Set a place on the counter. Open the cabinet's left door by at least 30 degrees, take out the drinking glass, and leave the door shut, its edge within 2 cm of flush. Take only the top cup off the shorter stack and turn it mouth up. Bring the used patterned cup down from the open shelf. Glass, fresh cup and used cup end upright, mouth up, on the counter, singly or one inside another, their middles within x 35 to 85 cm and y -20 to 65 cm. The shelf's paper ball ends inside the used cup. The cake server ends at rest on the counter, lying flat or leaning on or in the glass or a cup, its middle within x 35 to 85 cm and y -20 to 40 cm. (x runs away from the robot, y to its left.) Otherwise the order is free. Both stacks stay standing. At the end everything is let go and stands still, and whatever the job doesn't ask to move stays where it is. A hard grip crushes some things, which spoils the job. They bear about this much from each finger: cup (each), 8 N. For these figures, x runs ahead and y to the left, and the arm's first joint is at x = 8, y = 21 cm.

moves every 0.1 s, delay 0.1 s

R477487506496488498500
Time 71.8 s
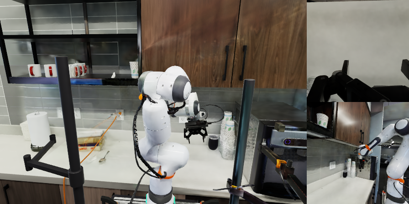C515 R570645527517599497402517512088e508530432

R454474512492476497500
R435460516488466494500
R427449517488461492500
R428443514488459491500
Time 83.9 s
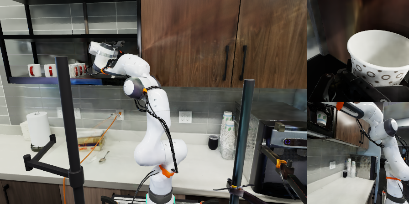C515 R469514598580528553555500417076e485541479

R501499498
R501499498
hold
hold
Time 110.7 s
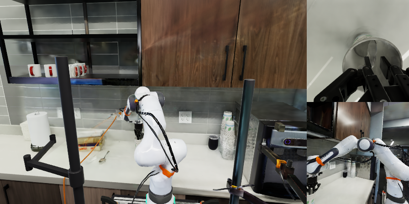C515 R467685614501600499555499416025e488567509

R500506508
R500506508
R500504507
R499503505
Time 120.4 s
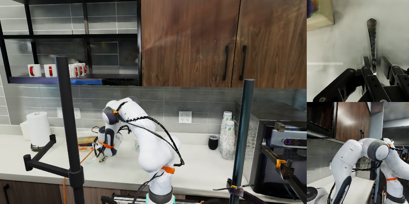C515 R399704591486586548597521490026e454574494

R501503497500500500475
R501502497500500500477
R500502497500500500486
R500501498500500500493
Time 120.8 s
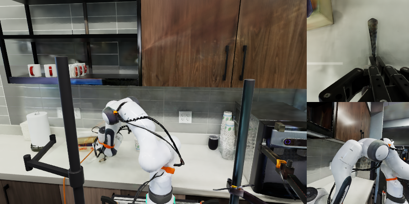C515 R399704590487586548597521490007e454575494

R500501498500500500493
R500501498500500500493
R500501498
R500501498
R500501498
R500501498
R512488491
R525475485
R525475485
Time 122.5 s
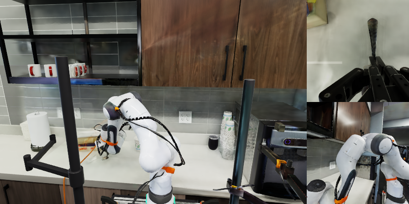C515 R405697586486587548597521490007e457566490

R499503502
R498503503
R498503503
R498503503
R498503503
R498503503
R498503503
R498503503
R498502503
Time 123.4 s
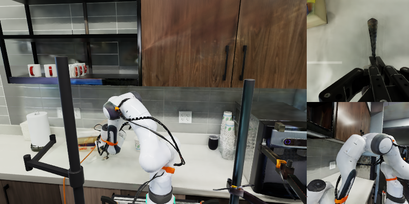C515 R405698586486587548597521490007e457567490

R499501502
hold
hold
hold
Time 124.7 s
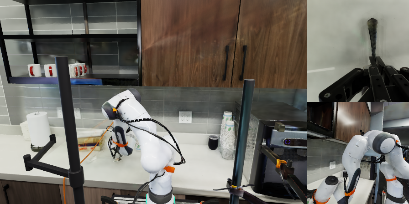C515 R439699582499587549594517472007e457562485

R588487469497525502493
R587488469498525502493
R586489469500525502493
R586490469501525503493
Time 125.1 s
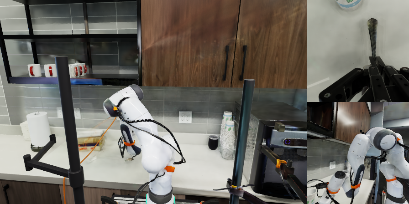C515 R467697577512588546584515448007e459557483

R585492468503524504493
R584493467504524504493
R558506474504516504493
R532519482503509503493
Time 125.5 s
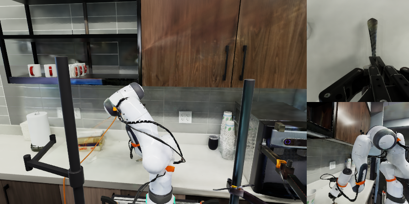C515 R492696570522587544570518430007e459557482

R511523490503504502493
R503523495502502501493
R502518498
R501512501
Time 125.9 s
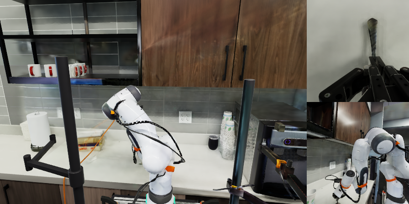C515 R495702567523587544567518428007e456562484

R501506503502500502493
R501503503502500503493
R501501502502500503493
R501500502502500503493
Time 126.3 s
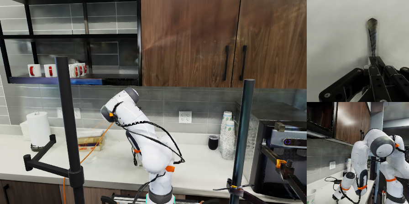C515 R495703567523587544567518428007e454564485

hold
hold
hold
hold
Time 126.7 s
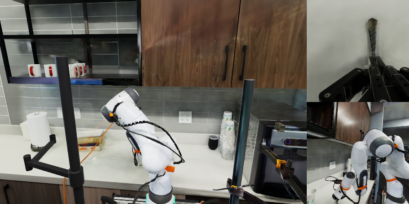C515 R495703568522586546567521428007e454565485

R501500498
R500500498
R500499498
R500499498
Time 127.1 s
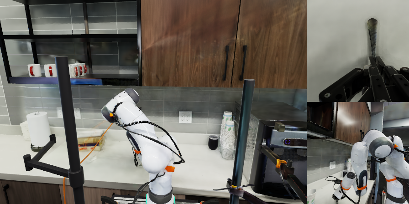C515 R495704568521586546566522428007e454565486

R501499498
R500499498
hold
hold
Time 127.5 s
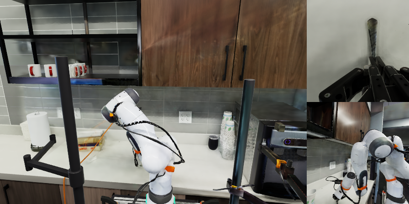C515 R495704567521586546567521429007e454565486

hold
hold
R499499500500500500523
R499499500500500500523
R499499500500500500522
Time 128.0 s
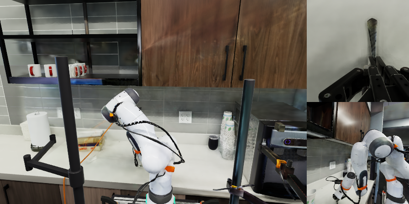C515 R495704567521586546567521429017e454565486

R499499500500500500513
hold
hold
hold
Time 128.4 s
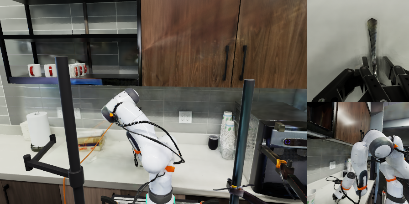C515 R495703568521586546567521429030e454565486

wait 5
R499484495
R497467490
R515461508497497493500
R533463526493494487500
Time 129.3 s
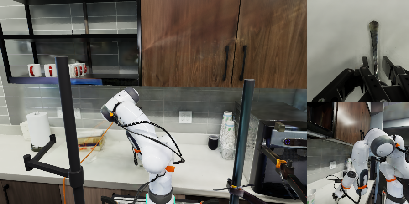C515 R495698568523585547568521430030e457561484

R550473544488488482500
R562479558486484479500
R574481558482479475540
R579482552478476471540
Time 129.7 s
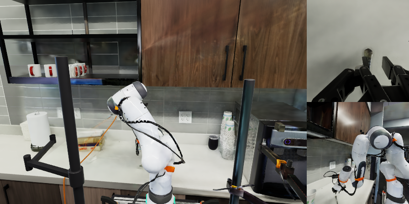C515 R511691579534585539579496439033e468554486

R578482535474475468540
R573481522472474467540
R569479510470474465538
R566478503469475464529
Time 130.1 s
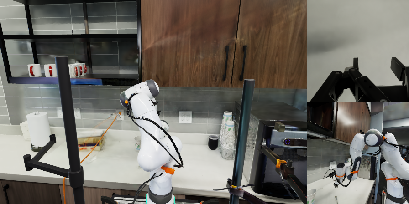C515 R535685585553581527584456467067e480552493

R566476498469476463521
R567475497469477463512
R570472495469477462500
R574469496470478460500
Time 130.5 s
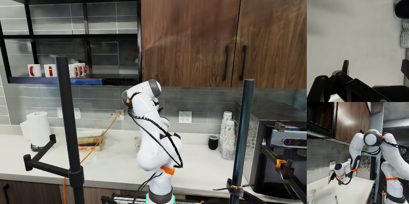C515 R553678581573566518566425506088e481552494

R576466495470478459500
R576463496470477458500
R575459497469477458500
R575457496468478458500
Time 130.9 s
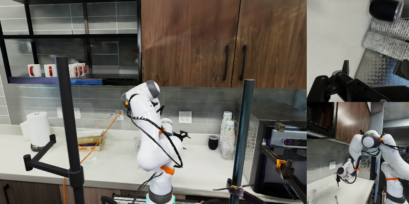C515 R575668576589541519530415542088e479555496

R575456496467479458500
R575455496466479458500
R575455499466480458500
R575456501465481458500
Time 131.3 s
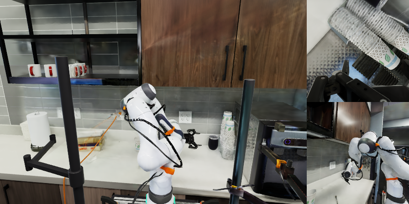C515 R597656572595514528489431571088e476563502

R578459506465482458500
R580461510465482458500
R582467519467482459500
R583472528469481461500e532588549
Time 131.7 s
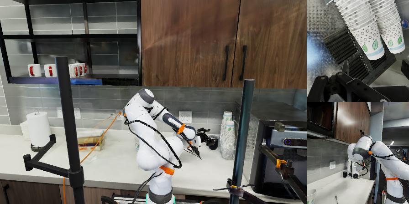C515 R620642568590489541457469585088e479575510

R572486540477483470500
R561498549485485479500
R537508546491488489500
R518512538495490495500
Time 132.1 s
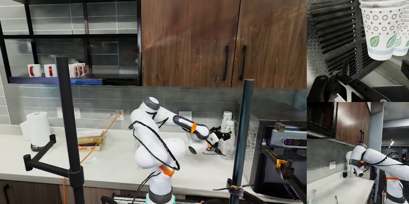C515 R641636574582475552446497584088e487589520

R505514528496492498500
R499513522497493500500
R499512517498494500500
R499511515498494501500
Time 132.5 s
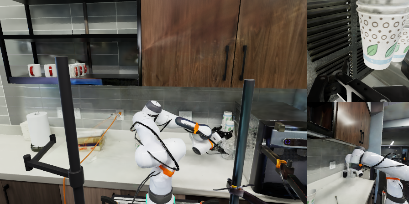C515 R642637578580475555443500582088e490595522

R500509512499495501500
R502507508499497500500
R503504504
R503501501
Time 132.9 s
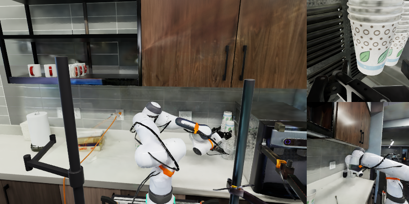C515 R642639581578476558440500580088e491597522

hold
R500498499
R499498499
R498498499
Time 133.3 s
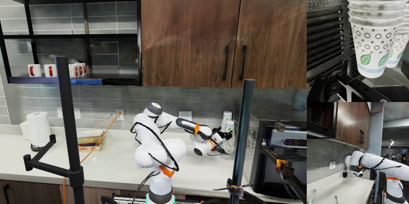C515 R642639581577476559439501580088e491598523

R498498499
R498498499
R498498499
R498498499
R498499499
R498499499
R498499499
R498499499
R499499499
R499499498
R499500498
R499500498
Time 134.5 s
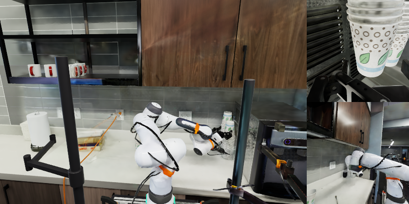C515 R642639581577476559440500580088e491597523

hold
hold
hold
hold
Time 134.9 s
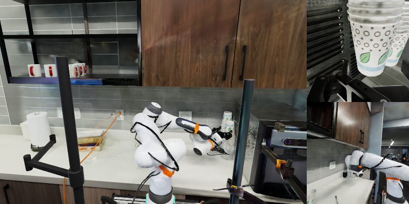C515 R642639581577476559440500580088e491597522

hold
R511498508
R520497516
R520497516
R527498519
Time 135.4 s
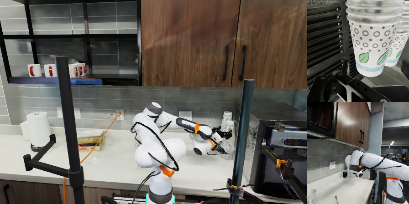C515 R643638583577475559439501580088e493597523

R529501519
R529504519
R524507516
R519509513
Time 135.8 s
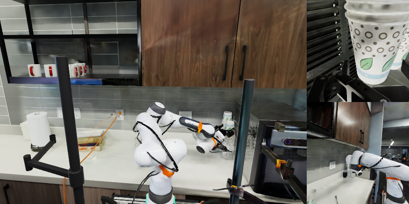C515 R649636586577473558440500580088e498597524

R516511512
R512511510
R510511508
R509511507498500502489
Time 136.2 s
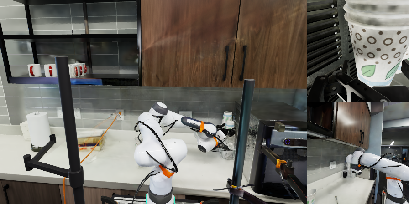C515 R651635588577473558440500580088e501597524

R508512506498500502489
R508512505498500502491
R507510504
R505507503
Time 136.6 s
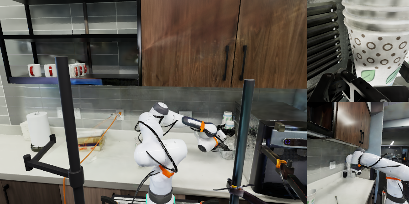C515 R652637589578475558440500580076e502598524

R503505502
R500502502
hold
hold
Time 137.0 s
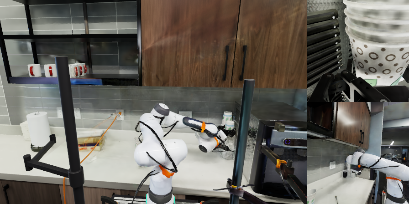C515 R653639589577476559440501580076e503600524

R499498499
R498501498
R498504498
R498507498
R497510497e496511501
R498511497e496513501
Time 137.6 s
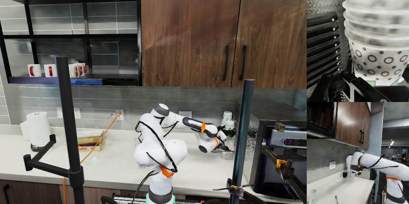C515 R653640589577477559440502580076e503600524

R498511498
R498508499
R498507498
R498506498
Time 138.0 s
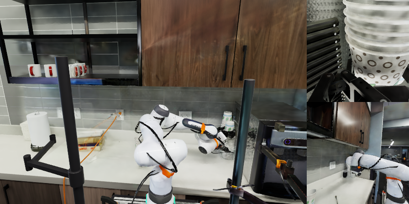C515 R653641589577476559440501580077e503602525

R498506498
R498506498
R498506498
R498506498
R497505498
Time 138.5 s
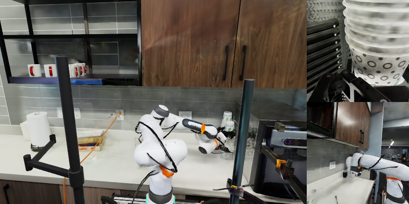C515 R653642589578476558440501580077e503602525

R497505498
R497497498
R497489499
R497474499
R497460498
R497440498
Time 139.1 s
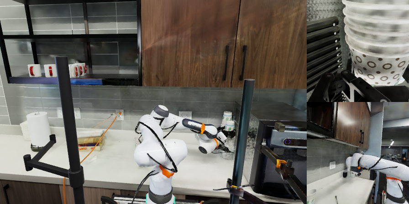C515 R653638590577475559440501580077e502601525

R496427496
R495419494
R495417492501501503500
R496440491502501503500
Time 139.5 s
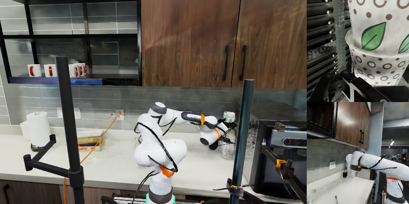C515 R653618591576475560439503579077e500596523

R496465490502501503500
R497487490501501503500
R496497492
R495499494
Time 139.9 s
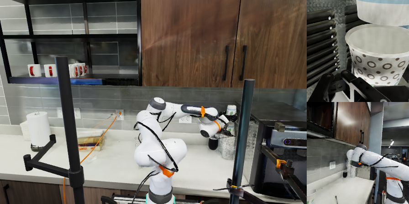C515 R654609590577475559439501579077e499589522

R495498495
R496497496
R497496496
R499497497
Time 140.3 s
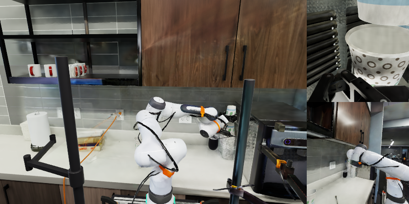C515 R652609589577476559439501579077e498588521

R500498498
hold
hold
hold
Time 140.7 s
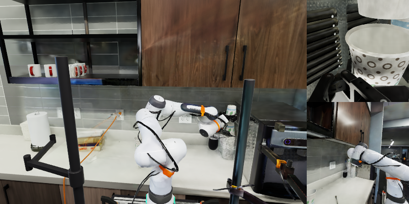C515 R652609588578477559439499580077e498585521

hold
hold
hold
R501499501
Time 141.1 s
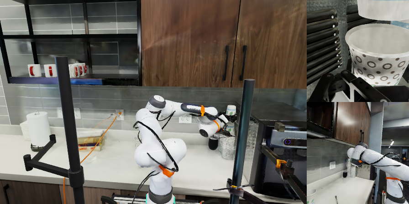C515 R652609589578477559440500580077e498585521

R501499501
hold
hold
hold
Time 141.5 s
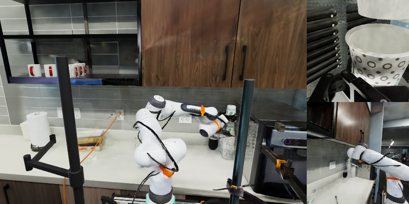C515 R652609589577476559439500579077e497585520

hold
R485484497514500506500
R469467494528500511500
R456465493540499518500
R448469491546497523500
R450486491548496526500
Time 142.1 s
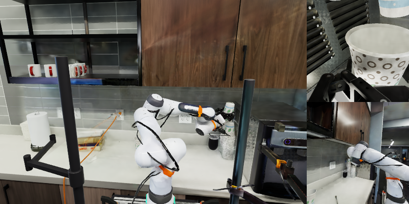C515 R644601590580468551440471575077e492580517

R456501491548495527500
R463517493548494528500
R467529496548493529500
R470537499548493529500
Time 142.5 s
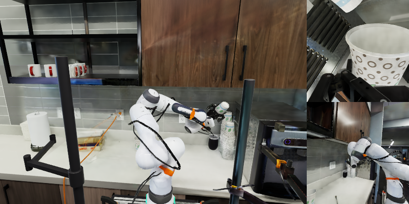C515 R632603590585467541450428548077e486572512

R471540501548493530500
R473543502548493530500
R475544503548494531500
R478547503548494532500
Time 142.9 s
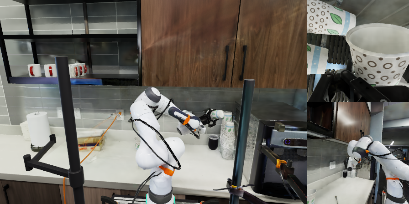C515 R623616592591475534471404506077e486568510

R480549503548494532500
R483552505548495532500
R484553506548496532500
R485556509548496533500
